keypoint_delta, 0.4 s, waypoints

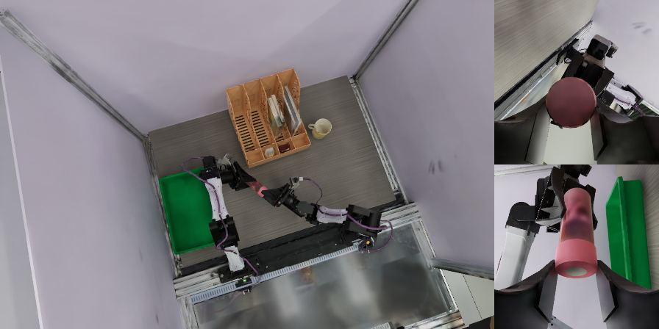R 83 1356 153, -80 2 59, -4 100 -9, 44. L 23 1359 206, 87 46 19, 34 -83 44, 39. Camera 1534, 0 98 20, 100 0 0

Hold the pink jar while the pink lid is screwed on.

R515499495502542500502454504 L498499502490522486518458522
